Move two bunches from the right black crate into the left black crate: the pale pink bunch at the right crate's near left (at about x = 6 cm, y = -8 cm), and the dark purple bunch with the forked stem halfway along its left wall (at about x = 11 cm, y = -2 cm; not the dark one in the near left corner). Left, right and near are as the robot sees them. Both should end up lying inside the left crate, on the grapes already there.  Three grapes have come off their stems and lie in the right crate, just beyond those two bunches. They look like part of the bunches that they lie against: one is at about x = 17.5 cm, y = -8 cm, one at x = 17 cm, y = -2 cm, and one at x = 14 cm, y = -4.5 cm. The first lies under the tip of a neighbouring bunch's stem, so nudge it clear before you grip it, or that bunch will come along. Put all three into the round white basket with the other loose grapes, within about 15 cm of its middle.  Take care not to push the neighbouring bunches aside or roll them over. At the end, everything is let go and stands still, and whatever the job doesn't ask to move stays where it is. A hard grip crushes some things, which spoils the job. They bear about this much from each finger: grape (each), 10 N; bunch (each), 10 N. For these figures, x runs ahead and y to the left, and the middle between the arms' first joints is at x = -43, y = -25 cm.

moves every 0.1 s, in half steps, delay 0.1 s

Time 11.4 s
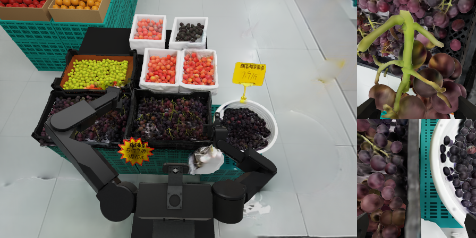C560 R560765385501583555600500497099e618739318 L406742400469595493595532504070e392666339

L437498508498492501500
L419496507499490503500
L431498504501488502500e474520482
L439514502501488502500e474530488
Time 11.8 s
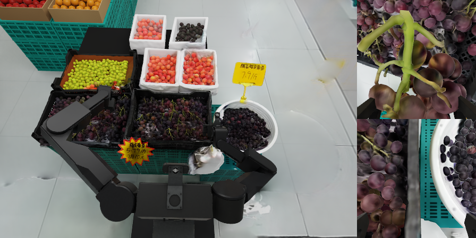C560 R560765385501583555600500497099e618739318 L395742401468594491594533506070e389668337

L448532507501492497500
L436536506502492499500
L444544504502490499500
L461554503502492499500
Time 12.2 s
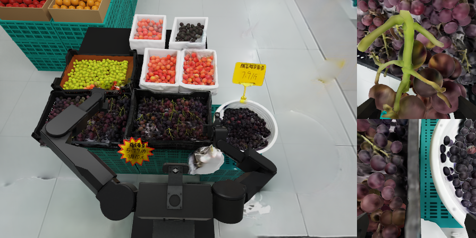C560 R560765385501583555600500497099e618739318 L383750401468594489594533510070e385675336

L479556503
L492546502e495540507
L498534505e495534504
L501528506
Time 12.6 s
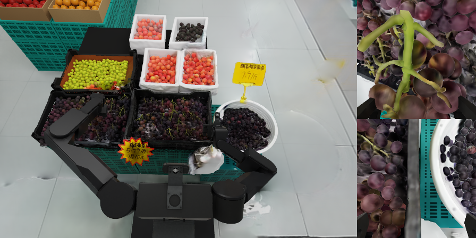C560 R560765385501583555600500497099e618739318 L381760401467594488594534510070e385680337

L493522503
L496512506
L501510506
L501508506
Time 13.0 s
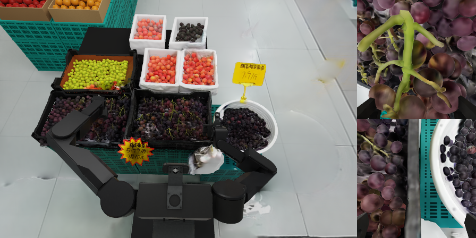C560 R560765385501583555600500497099e618739318 L380766400467594488593534510070e385684338

L503508505
L503510507
L505512506
L506510504
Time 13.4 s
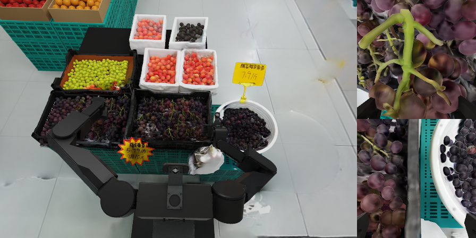C560 R560765385501583555600500497099e618739318 L379768401467594489593534511070e385685338

L507506501
L507506501
L507506501
L507506501
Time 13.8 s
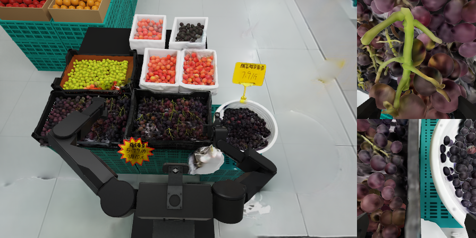C560 R560765385501583555600500497099e618739318 L379768401467594489593534512070e385686339

L507504501
L506504499
L504502500
hold
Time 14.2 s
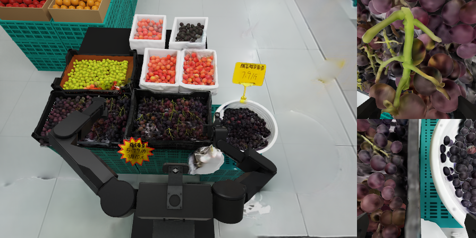C560 R560765385501583555600500497099e618739318 L380769401468594489594533512070e385686339

L502502499500498500520
L502502499500498500520
L500500500500500500513
L498496501
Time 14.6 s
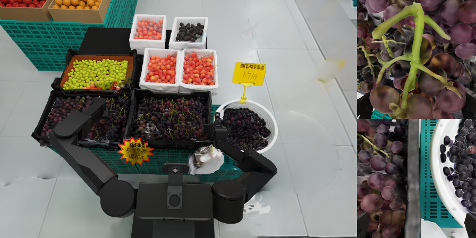C560 R560765385501583555600500497099e618739318 L380769401468594489594533513089e385686339

L496494502
L496494502
L496494502
L496460502
L499428503
L513394514504506498495
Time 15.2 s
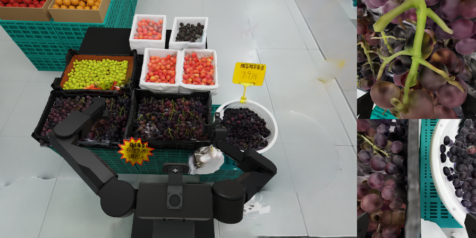C560 R560765385501583555600500497099e618739318 L381767400469594486594533513089e385685339

L528386513503514496495
L553428513502522495495
L564466514501526493495
L567488510498526492495
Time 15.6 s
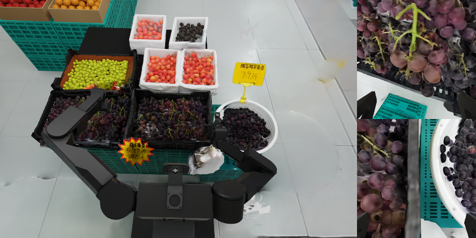C560 R560765385501583555600500497099e618739318 L387751403472595490596529504083e385677336

L575490513498528492495
L582494514497528490495
L577496512500526491500
L577496512500526491500
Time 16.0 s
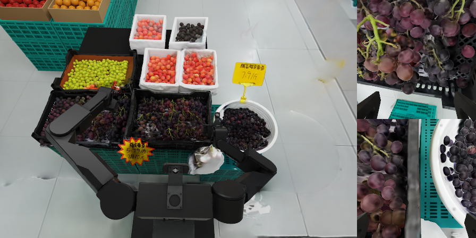C560 R560765385501583555600500497099e618739318 L402749405476597493596523485075e388676339

L578500509497528490500
L574502511497526490500
L578506509496526491500e534490526
L577508508496526491500e537490527
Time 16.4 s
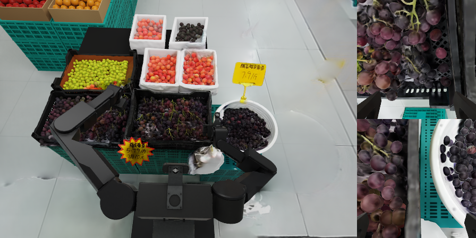C560 R560765385501583555600500497099e618739318 L414749407482598496594516470075e391675342

L567504510497526495500
L566496513498524492500
L569496514498524492500
L569498516498522492500
